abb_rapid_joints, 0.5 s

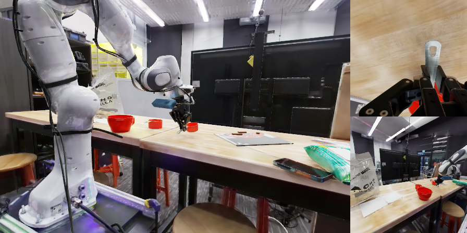R joints -17 -18 -14 -156 -3 159 -5, 411 -232 48, 31 -13 -94, 40 91 0, 15. Camera -393 -570 227, 89 43 -14, 43 -90 3
MoveAbsJ [-16.9,-18.1,-14.1,-156.3,-3.3,158.5,-4.8], vmax, fine, tool0;
g_MoveTo 15.3;

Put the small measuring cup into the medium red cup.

MoveAbsJ [-6.5,-16.5,-4.8,-138.9,-1.0,127.4,-3.4], vmax, fine, tool0;
g_MoveTo 0.3;
